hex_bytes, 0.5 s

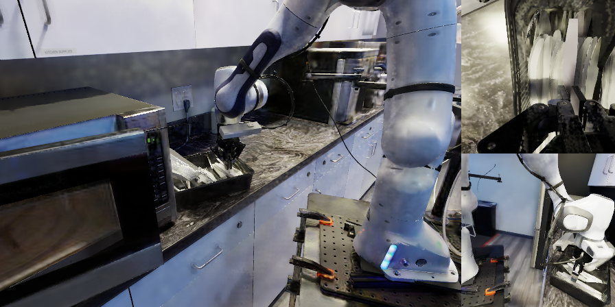R -13 436 862, 0 100 -2, -91 -1 -42, 10. Camera 497, 0 41 91, 100 1 0

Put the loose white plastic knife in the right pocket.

7F67FC86D800800800FFF
